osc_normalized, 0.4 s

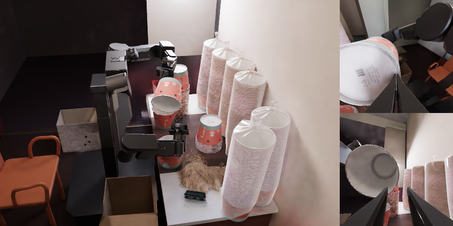R 310 -300 346, 17 81 56, 97 -23 4, 38. L 236 -82 439, -41 -88 -25, -91 41 5, 1. Camera 80 -1607 1277, 11 82 -56, 99 -13 0

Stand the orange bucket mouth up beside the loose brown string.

[0.064, 0.165, 0.134, -0.019, 0.008, -0.008, 0.36, -0.001, 0.000, 0.001, 0.000, 0.000, 0.000, 1.00]
